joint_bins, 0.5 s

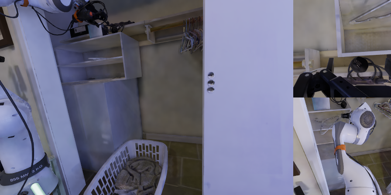R joints 0 -30 14 -107 23 142 -12, 519 209 1197, 83 39 -41, -39 92 7, 84. Camera 81 -621 849, 67 71 -21, 71 -70 -10

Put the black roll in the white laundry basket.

129 147 137 148 119 138 127 246
